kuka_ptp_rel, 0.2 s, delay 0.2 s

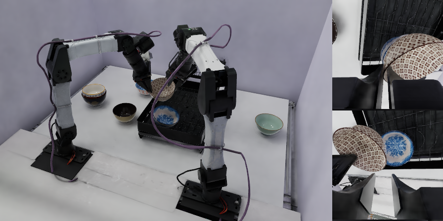R joints 35 98 108 -76 -2 53, 279 -62 263, 33 26 -91, -23 -91 -35, 30. L joints -36 97 95 -62 1 -55, 295 53 209, 34 -27 -90, 24 -90 37, 6. Camera -584 -359 820, 75 29 -60, 36 -93 0

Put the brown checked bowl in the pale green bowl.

R: GRIP(30.5)
L: GRIP(0.0)
